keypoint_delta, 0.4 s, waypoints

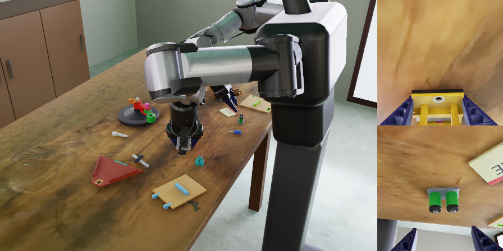R 183 724 1347, 49 87 -8, 15 0 99, 53. L -12 775 1146, 0 97 25, -100 -1 6, 48. Camera 788, 0 51 86, 100 0 0

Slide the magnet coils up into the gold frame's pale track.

R521540497502501505500500496 L500500500545500497455499503
